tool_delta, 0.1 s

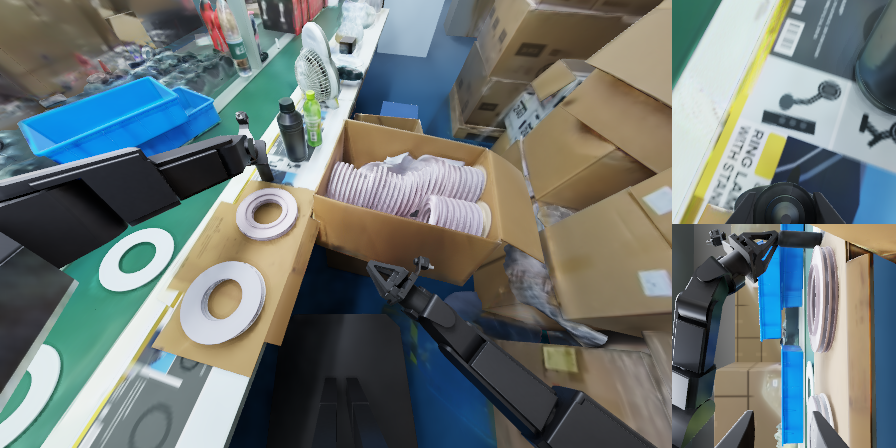R 90 454 140, -75 1 66, 0 100 -1, 25. L -260 434 512, -7 73 68, 100 0 10, 25. Base. Camera 543, 0 87 50, 100 0 0

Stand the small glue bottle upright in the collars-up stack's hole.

R500500500500500500501 L515499470499500501476 B500500500
